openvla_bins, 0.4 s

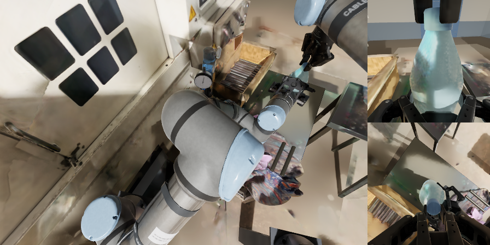R 453 -213 610, 11 50 86, 8 86 -51, 30. L 478 -155 726, 64 -47 61, 76 52 -39, 82. Camera 748, -11 -49 -86

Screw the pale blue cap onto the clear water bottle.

128 128 128 129 127 127 153 129 127 126 129 129 128 255
